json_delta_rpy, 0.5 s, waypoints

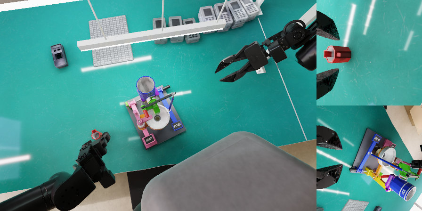R 414 -246 221, -8 73 -68, 83 43 37, 32. L 304 305 38, 48 14 -87, -30 95 -1, 61. Camera 168 51 861, 27 -6 -96, -21 -98 0

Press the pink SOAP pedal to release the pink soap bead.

{"right": {"position": {"x": 0.3, "y": 0.0, "z": 0.1}}, "left": {"position": {"x": -8.8, "y": -1.7, "z": 18.3}, "grip": 0.67}}
